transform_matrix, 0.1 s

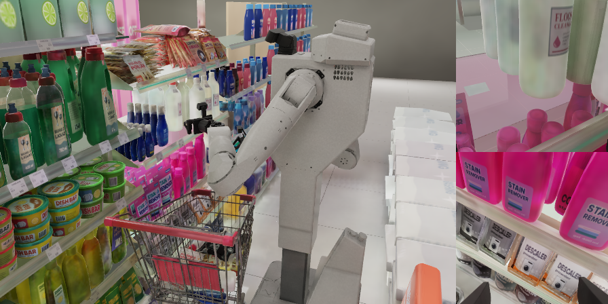R 430 -222 -432, 79 38 -49, 49 -86 12, 51. L 524 45 -216, 84 -54 -5, -54 -84 2, 89. Camera -331 1674 301, 36 -87 -34, -92 -38 0
right matrix: 0.371 0.492 0.788 0.430 0.336 -0.862 0.379 -0.222 0.865 0.124 -0.485 -0.432; gripper: 0.051
left matrix: 0.050 -0.539 0.841 0.524 -0.006 -0.842 -0.539 0.045 0.999 0.022 -0.045 -0.216; gripper: 0.089

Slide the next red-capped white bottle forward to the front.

right matrix: 0.372 0.492 0.787 0.430 0.336 -0.862 0.379 -0.222 0.865 0.124 -0.486 -0.431; gripper: 0.052
left matrix: 0.016 -0.556 0.831 0.550 0.007 -0.831 -0.556 0.019 1.000 0.015 -0.010 -0.204; gripper: 0.090
